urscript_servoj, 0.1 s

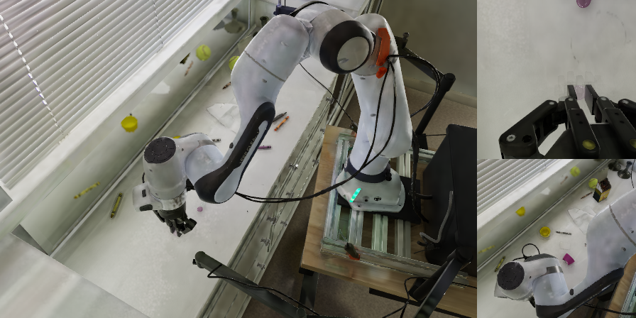R joints 8 26 29 -115 -17 139 -28, 492 360 44, 1 4 -100, -97 24 0, 19. Camera 196 800 1004, 16 -60 -78, -96 -27 1
servoj([0.1368, 0.4454, 0.5051, -2.0106, -0.3034, 2.4205, -0.4880])
rq_move(199)

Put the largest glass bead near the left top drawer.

servoj([0.2147, 0.5527, 0.4404, -1.8961, -0.3566, 2.3810, -0.3651])
rq_move(255)
